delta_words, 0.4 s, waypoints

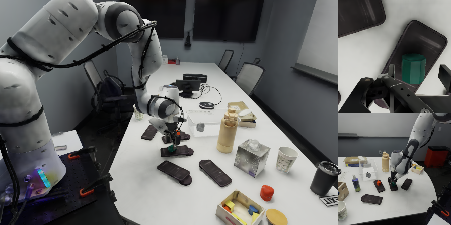R 30 596 837, 5 100 3, -55 0 83, 68. Camera 653, 1 43 90, 100 -3 0

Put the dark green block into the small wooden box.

R right 4 down 15 away 2 tipaway 1 tipright 1 open 1
